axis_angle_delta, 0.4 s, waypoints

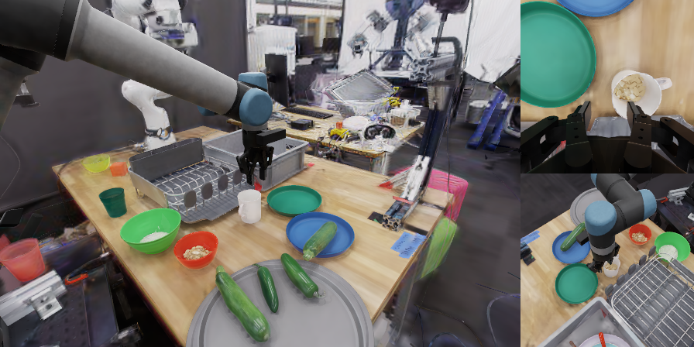R 701 1 127, -4 0 -100, -100 0 4, 42. Camera 203 -545 495, 62 66 -43, 71 -70 -6

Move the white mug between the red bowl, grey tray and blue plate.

position: -0.9 -0.3 -5.4; rotation: 0.27 0.93 -0.24 0.4; gripper: 4.2
